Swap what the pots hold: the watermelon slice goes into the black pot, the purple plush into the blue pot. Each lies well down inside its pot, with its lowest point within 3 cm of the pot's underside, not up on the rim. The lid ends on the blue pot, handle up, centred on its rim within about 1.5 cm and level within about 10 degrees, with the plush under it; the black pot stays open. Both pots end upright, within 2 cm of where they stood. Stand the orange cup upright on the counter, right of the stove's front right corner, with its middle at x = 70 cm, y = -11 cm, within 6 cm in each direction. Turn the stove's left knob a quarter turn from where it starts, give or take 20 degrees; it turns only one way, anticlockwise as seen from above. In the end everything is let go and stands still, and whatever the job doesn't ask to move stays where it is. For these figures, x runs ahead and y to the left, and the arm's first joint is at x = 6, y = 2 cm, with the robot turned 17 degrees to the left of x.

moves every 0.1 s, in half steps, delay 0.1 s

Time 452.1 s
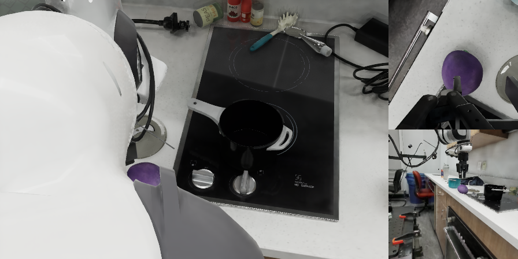C549 R463662379501600504461497592045e480553267

R406496524498500506500
R404502530498500506500
R402506534500500506500
R405508536
R409508538500500504500
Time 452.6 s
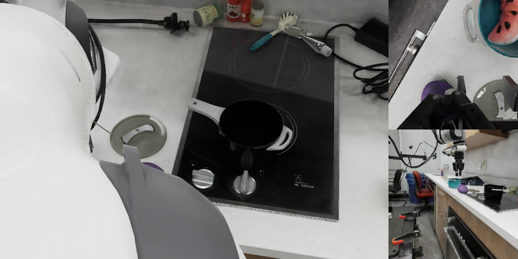C549 R445661383499600506461494592046e477554270

R417508537
R428508535500500504500
R440508530
R452508525
R461508521
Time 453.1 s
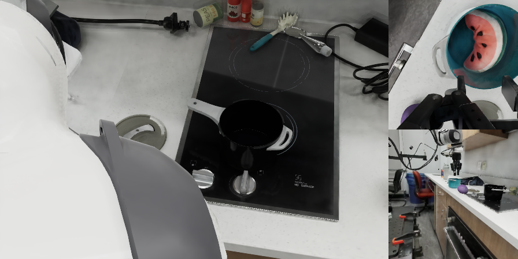C549 R433661387498600508461492592046e475557275

R467508520
R469506516498500502500
R471506514
R473506512
R473506512
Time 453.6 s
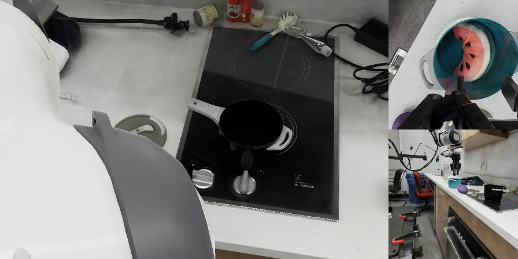C549 R429661389497600509461491592046e474558278

R473506512
R479506511
R486506507
R490506505
R494504504
